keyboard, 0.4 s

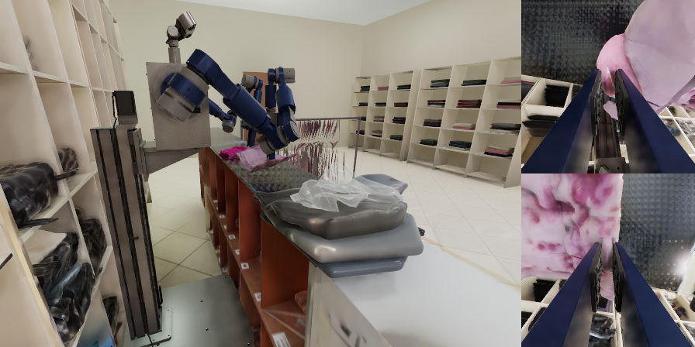R 42 207 978, 1 100 0, 54 -1 -84, 9. L -50 204 1226, -14 96 -24, 60 -11 -79, 11. Camera 320, 0 28 96, 100 0 0

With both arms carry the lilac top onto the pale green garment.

R> d7 r1 s21 e2 x9 L> d15 s18 k1 e2 l1 x11
